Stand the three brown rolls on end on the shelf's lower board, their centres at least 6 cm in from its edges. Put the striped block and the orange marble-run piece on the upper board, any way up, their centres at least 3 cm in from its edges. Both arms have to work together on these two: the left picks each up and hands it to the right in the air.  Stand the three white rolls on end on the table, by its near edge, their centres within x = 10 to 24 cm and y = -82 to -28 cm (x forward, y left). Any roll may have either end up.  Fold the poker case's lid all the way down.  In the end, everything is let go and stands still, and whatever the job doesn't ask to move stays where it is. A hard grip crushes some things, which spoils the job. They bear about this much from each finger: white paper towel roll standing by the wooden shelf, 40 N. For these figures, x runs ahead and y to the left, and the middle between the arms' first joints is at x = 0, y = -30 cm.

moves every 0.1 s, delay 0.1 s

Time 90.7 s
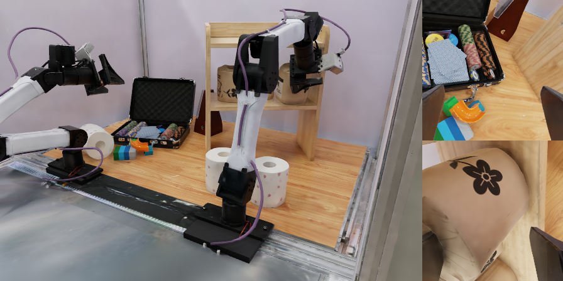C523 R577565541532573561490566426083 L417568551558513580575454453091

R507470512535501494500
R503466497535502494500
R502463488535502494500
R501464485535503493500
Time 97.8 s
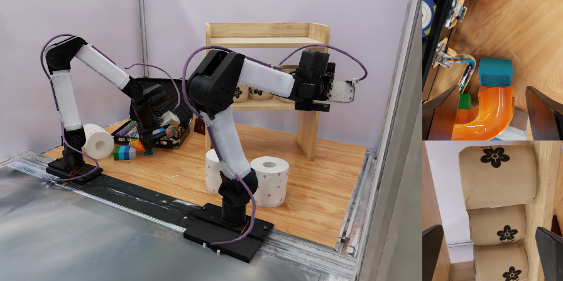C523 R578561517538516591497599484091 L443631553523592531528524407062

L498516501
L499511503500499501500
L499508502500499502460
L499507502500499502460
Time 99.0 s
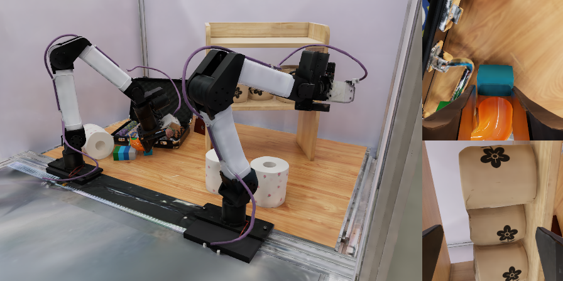C523 R578561517538516591497599484091 L443632553521593531528525407031

L502465497
L499479496
L495492494
L495495494
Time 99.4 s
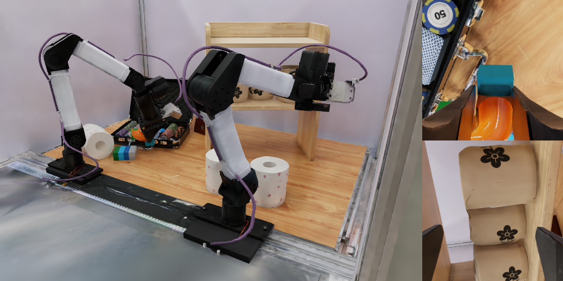C523 R578561517538516591497599484091 L445623554522592532529525407031

L498494496
L499494496
L500494497
L501494498
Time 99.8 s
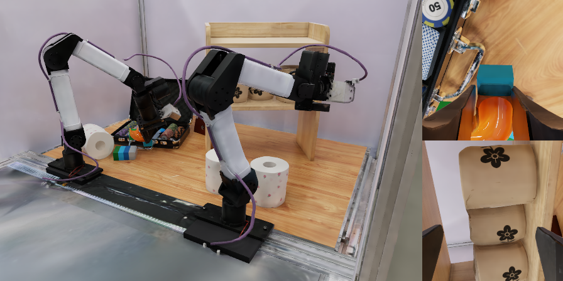C523 R578561517538516591497599484091 L443623553521593531528525407031

L501496500
L501498501
hold
hold
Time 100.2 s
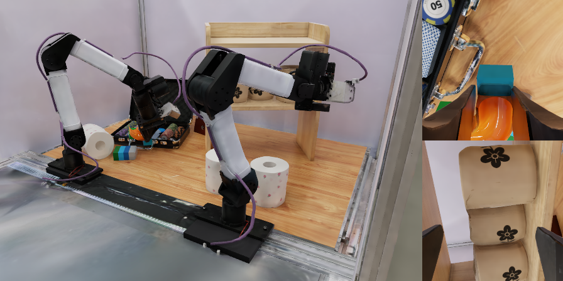C523 R578561517538516591497599484091 L444622552522592531529525407031

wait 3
R486497501492493488500 L502493487498516505490
R471494501484486476500 L503486474496532510490
R459491500480480467492 L509475464497545512490
R449490498479477463492 L513469459497550511490
R448496494479475463490 L514466459498550509490
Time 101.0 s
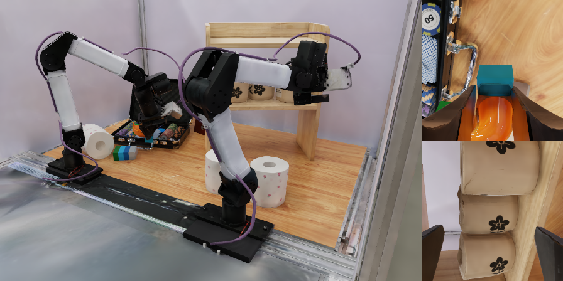C523 R572556517533519592518595475086 L447616547523594526503526403031

R448503493479475465495 L514466459499550508490
R450504491481474465492 L513467459500549507490
R449503490482473465495 L513467458501550506490
R449501488485472465492 L513467458502549505490
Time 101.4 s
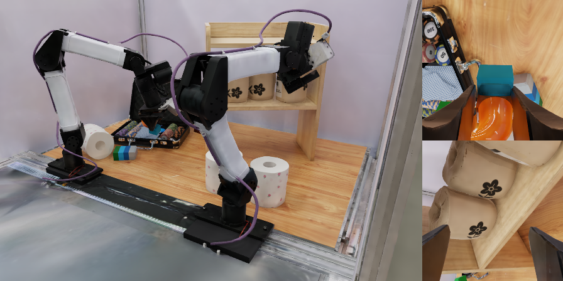C523 R557551516520525595555578468076 L454604536529594516459527413031

R449499487486471465495 L513467458503550504490
R449500485489469466491 L513466458504549502490
R450500484490468467494 L513467458505550501490
R451502484491467468494 L512466457506549500490
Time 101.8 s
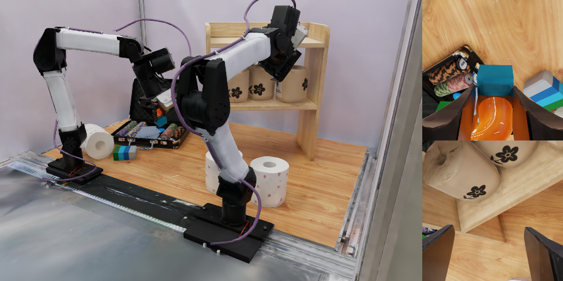C523 R542547512504530595584551480067 L460592524535594507425532442031

R451502485492466469500 L513466456507550499490
R451501484494465470500 L513466456508549498490
R452501483496464471500 L513467456509549497490
R453501482498463472500 L512470456510549496490
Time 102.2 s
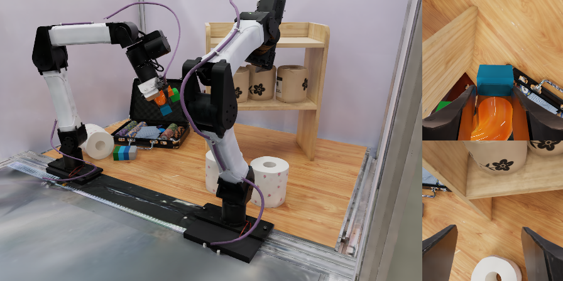C523 R526543508483536592598518511063 L466576511543590497410542488031

R453502482499462473500 L513471454511549495490
R453501482501461475500 L511470455511545494490
R453500482503460476500 L511468455511542492490
R454499483504460479500 L507481468508530496490
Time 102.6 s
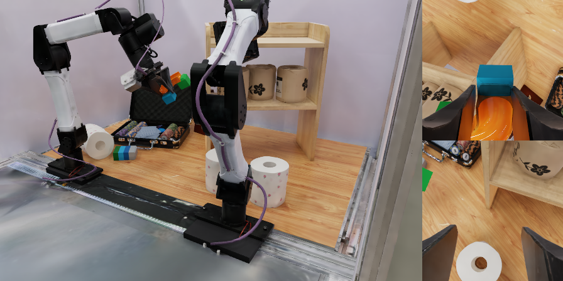C523 R513539502465539585591494540063 L470565500548587489417549525031

R454500484505460480500 L503494480505519499490
R453499484506460483500 L501507490502511503490
R452499484506460485500 L501511493501507504490
R453502482507459485500 L502510493500505504490
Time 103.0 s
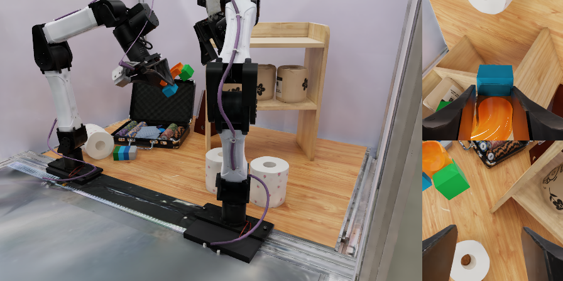C523 R499536497442543569564471571063 L471559495550585485426551543031

R453506481507457485500 L502510493499505504490
R467510486503468489500 L502509494499504504490
R480510491500480494500 L501505496498503502490
R492509496498490498500 L499502498
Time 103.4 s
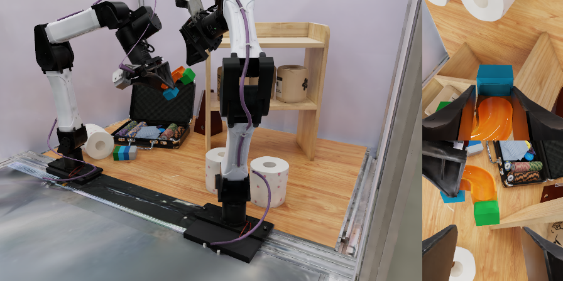C523 R489535493429547553535459584063 L471561493547587484426549546031

R494508497497494500500
R495506497497495501500
R494505497497495501500 L500500503
R495505498497496501500 L500500503
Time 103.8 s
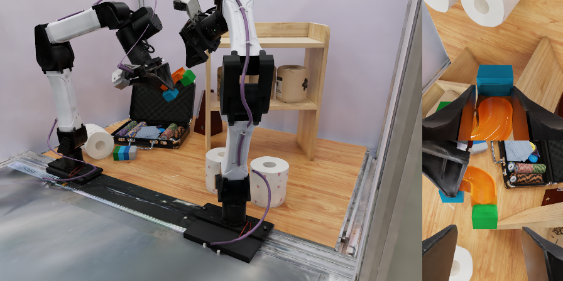C523 R488536493428548550531458586063 L471562493546587482426549546031

R497504499497498501500 L500500502
R498503500
R499502501
hold
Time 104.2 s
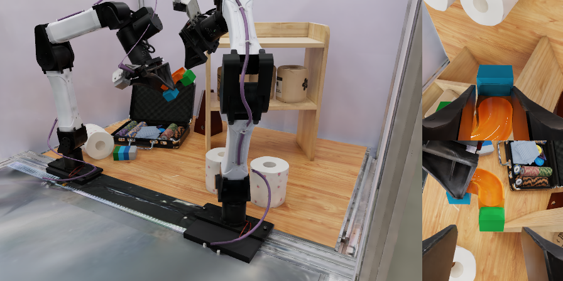C523 R487537493426549547529461587063 L471562493546587482426549546031

hold
hold
hold
hold
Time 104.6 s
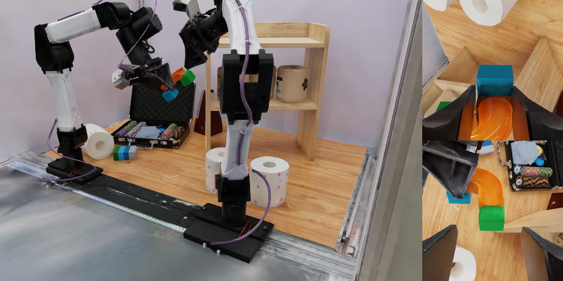C523 R487537493426549547529461587063 L471562493546587482426549546031

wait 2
R499510512501502501500
R498519523502504501500
R498520526503505501500
R497517525504505501500
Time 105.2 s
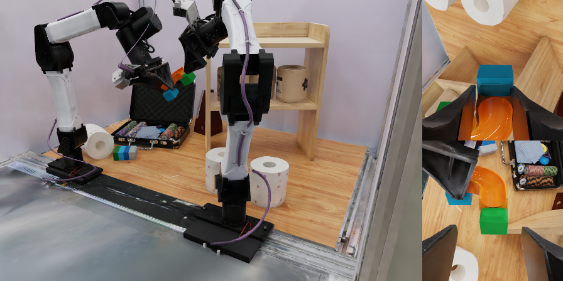C523 R486544496426550545529465589063 L471562493546587482426549546031

R497511520505505500500
R498509515504504500500
R498508512503504500500
R499507510503504500500
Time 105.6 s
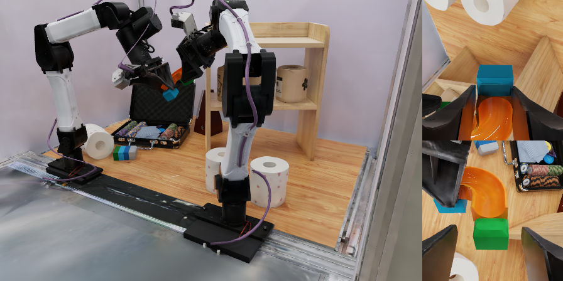C523 R484549499426550545530465589063 L471562493546587482426549546031

R499507508503503499500
R499505507503503499500
R500504507503503499500
R500504506503503499500
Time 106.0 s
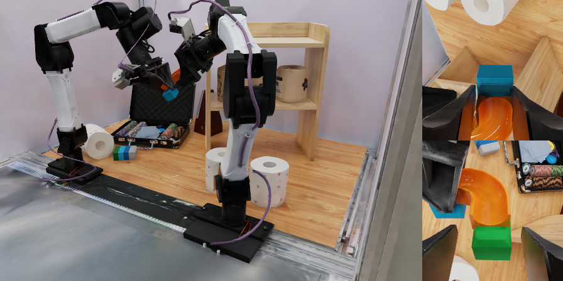C523 R482552501426550544530466589063 L471562493546587482426549546031

R499500505503501499500
R498495504504500500500
R500493504505501500460
R501493504505501500460
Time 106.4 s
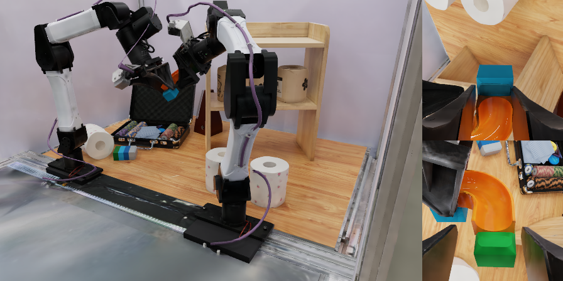C523 R481553501425550544529466589053 L471562493546587482426549546031

R501493504504501500460
R500495502503501500468
R500495502503501500468
R500495502503501500468
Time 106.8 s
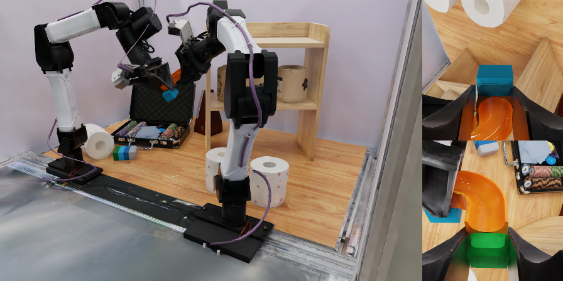C523 R481553501426550545530465589033 L471562493546587481426549546031

R500495502503501500490
R500495501
R500495501
R500496501
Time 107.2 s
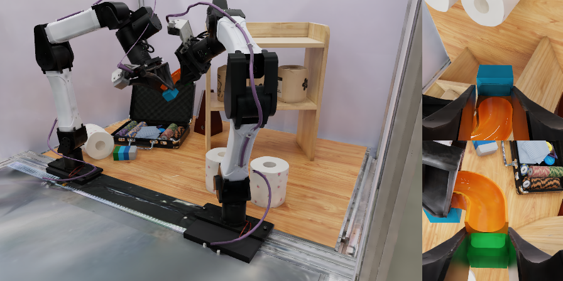C523 R481553502426550545530464588033 L471562493546587481426549547031

R500496501
R500496501
R500497501
R500497501
R500497501
R500497501
R500497501
R500497501
R500497501
R500497501
R500497501
R500497501
R499497501
R499498500
R499498500
R500498501
R499498500 L500501500500499501532
R499498500 L500501501500499501532
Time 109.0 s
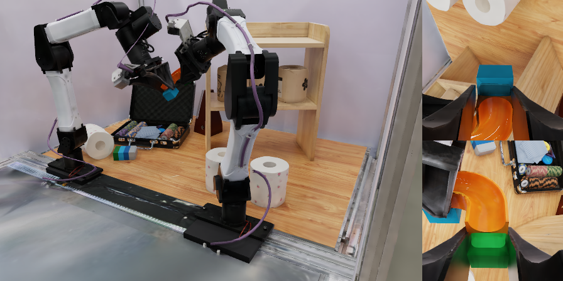C523 R482552502427550546530463588033 L471561493547586481427550546031

R499498500 L500501500500499501530
R501505497
R502510496496499498490 L498496500501503499500
R502511496495499498490 L498496500501503499500
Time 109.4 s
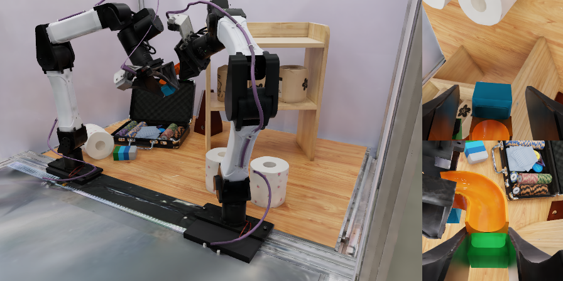C523 R481549503425545549531459586033 L472563493546587483424549543062

R502511497495499498490 L498496500501503499500
R502510497496499498490 L482491503503501502500
R502508499497500498490 L467486506505498505500
R502505500 L463474500501497504500
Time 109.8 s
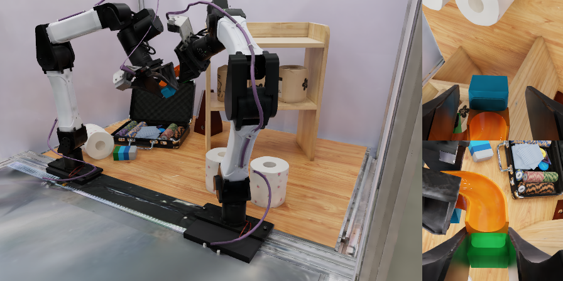C523 R481551502425547547531462587033 L470563494544588484423546545062

R501503500 L464465491496497501500
R501502501 L470480496486487502507
L476500506479477505507
R515483509501513505490 L476522519477468511510
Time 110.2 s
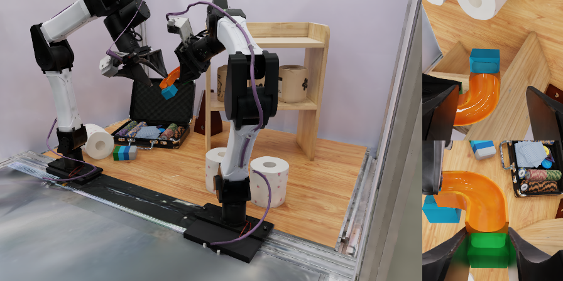C523 R481551501425548546530463588033 L462554493545588483421548539066

R528464517502526511490 L477533526478463514506
R542452522504536517490 L479538526481461515509
R547442522507541520490 L480539525482461515506
R550441519510541522490 L480540525484460515509
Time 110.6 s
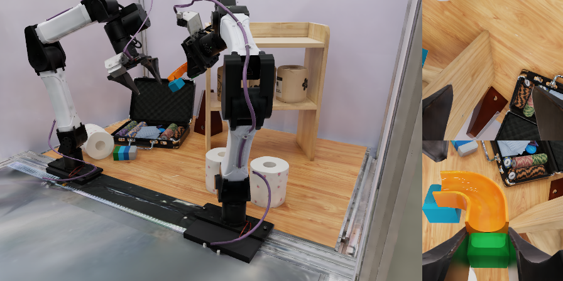C523 R491545506435542564555468577033 L453565505537592485407537496078

R550440518511540523490 L481540526486460514506
R552440519512539524490 L481541528489459514509
R553440520514538525490 L481542530491459513506
R556441522516537526490 L480544531492458513505
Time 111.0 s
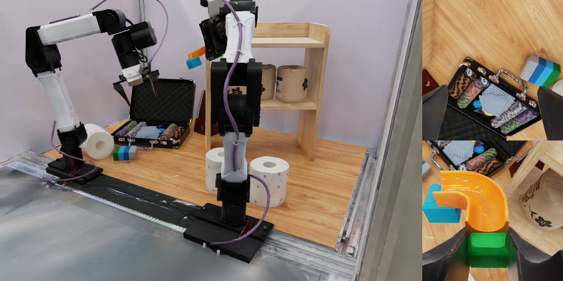C523 R505534510455529584582476552033 L447576514528595490411522461086

R558443523518536526490 L479546532493458513500
R563448527520534523490 L478547533495458512500
R567455531521533520490 L478547534496458511500
R548462542518523512490 L477549536498458510500
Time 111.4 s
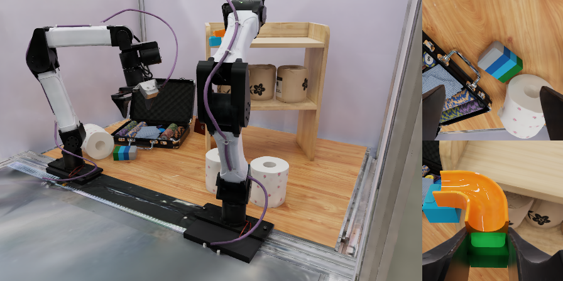C523 R522522516482511598598490519033 L439590525516598493433506426089

R527469551515514506490 L476551537500457509500
R510483559510506503490 L473555539501458509500
R501487559508503501490 L470558540502458508500
R501500549506503501490 L466557538502458508500
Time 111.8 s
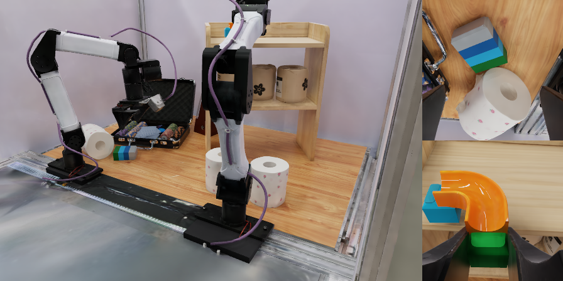C523 R530522533493506600600496507033 L430605537506600497469499405089

R500505538505503501490 L463556535502457507500
R501498524508504502490 L476538523502470504500
R502497517509505504490 L489522513502483501500
R502497510508505505490 L501509505502494499500
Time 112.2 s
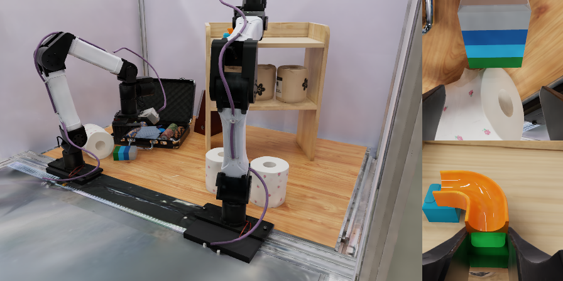C523 R530526544493505600600497507033 L418620547499600499510499401089

R502496506506504504490 L503505500
R501496504504503503490 L500505497
R501496502504503503490 L499505496
R501496502504503503490 L497504496
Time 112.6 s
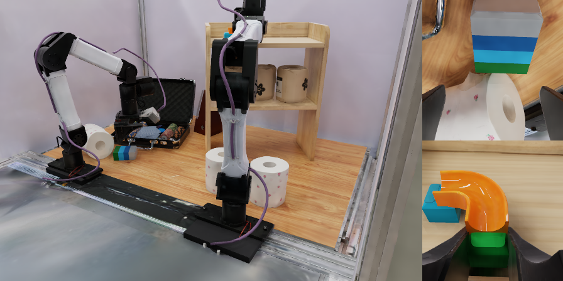C523 R530526546494503600600498506033 L419620548501600500512500401089

R500496502503503502490 L498503497
R500496500502502501490 L499502498
R500496499
R500496498
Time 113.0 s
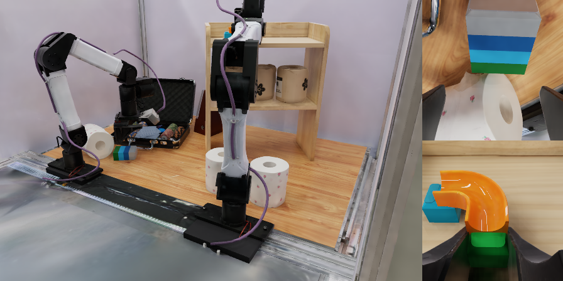C523 R531526546497501600600500503033 L419621547500600500512500401089

R500497498
R500498498
R499498498
R499498498
R499497498
R499497498
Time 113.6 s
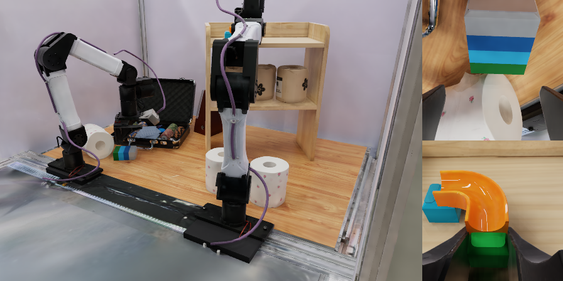C523 R531526546497500600600500503033 L419621547500600500512500401089

R499498499
hold
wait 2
R499494498500499500516 L503511501501503497500
R499488496501499500516 L506522502503507493500
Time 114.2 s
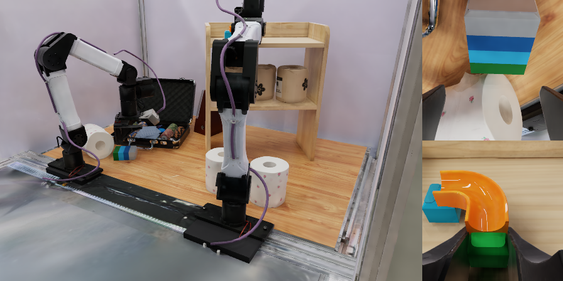C523 R531525546497500600600500503033 L419621547500600500512500401089

R499492496500499500524 L501530500502507495500
R500496495499499500511 L499529500502505497500
R500504493497499501507 L501522502501503497500
R500510492495498501500 L501519503
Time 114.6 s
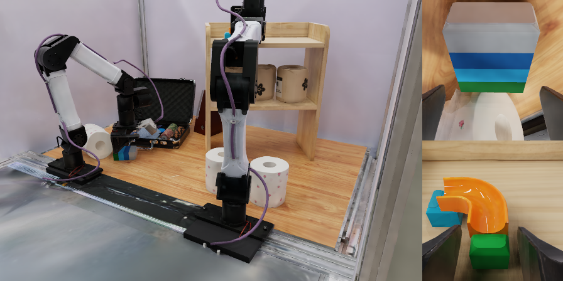C523 R531524546497499600600500503056 L416630545500600499509499400089

R499510485494498501500 L501515503501501498500
R500511480494498502500 L501512502
R501510473494499502500 L501509503501500499500
R501509468494499502500 L500507503
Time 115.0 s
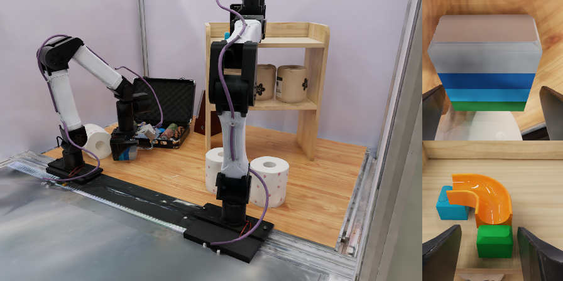C523 R530523541496499600600500504056 L416635544500600499508499400089

R500510462493498502500 L500504504
R499512458493497503500 L500502504
R499516467492497503500 L500500504
R500515467494498502500 L500500503500500500460
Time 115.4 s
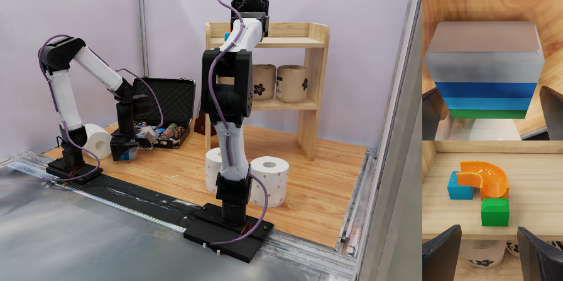C523 R530520529496498600600499504056 L416636544500600500508500400089

R503512468495500502500 L499500503500500500460
R507511464496502501500 L499500503500500500460
R506509471497502501500 L500499503500500499460
R502511485496500502500 L500499502500500499460
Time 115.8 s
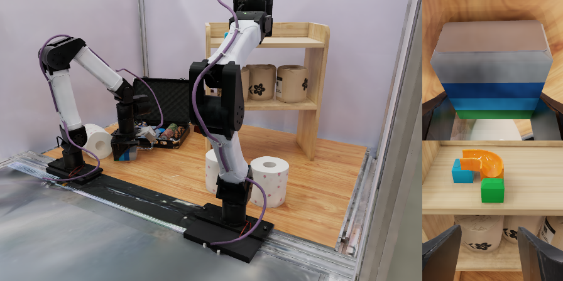C523 R531518517498495600600498502056 L416637545500600500507500400064

R500517499494498503500 L500499502500500500460
R502520506492498504500
R504522509492499504500
R505521508492500504500 L502489501
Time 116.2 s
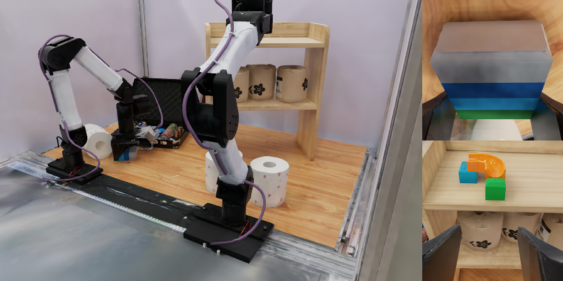C523 R530515512497492600600496503056 L416637545500600500507500400064

R505520507493500504500 L504480501500499500490
R505517506493500503500 L505473501
R503513504495500503500 L507470501
R501506502 L506472500501498499490
